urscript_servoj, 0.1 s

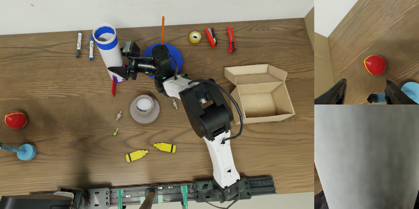R joints 25 134 82 53 -53 0, 476 109 179, 23 97 1, 97 -23 0, 69. L joints 78 71 55 -52 56 112, 185 470 224, 85 5 -53, -36 -68 -63, 36. Camera 54 -25 835, 34 -2 -94, -7 -100 0
servoj([0.4311, 2.3330, 1.4323, 0.9315, -0.9174, -0.0039]) # right
rq_move(75) # right
servoj([1.3542, 1.2322, 0.9679, -0.9150, 0.9730, 1.9597]) # left
rq_move(160) # left

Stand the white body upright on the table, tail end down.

servoj([0.4301, 2.3666, 1.4249, 0.9421, -0.8665, -0.0237]) # right
rq_move(183) # right
servoj([1.4728, 1.2132, 1.0115, -1.0599, 0.9471, 2.0026]) # left
